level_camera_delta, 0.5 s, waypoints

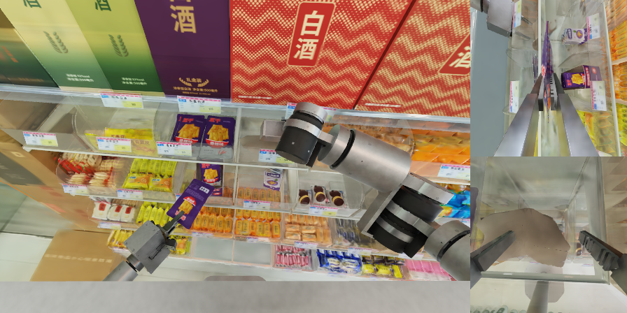R 147 556 471, 0 86 50, 100 4 -7, 78. L -154 623 241, 57 12 81, -1 99 -14, 6. Base. Camera 906, 0 81 59, 100 0 0

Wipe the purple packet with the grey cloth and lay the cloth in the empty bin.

R500503500500500500500 L500500500500500500494 B500500500
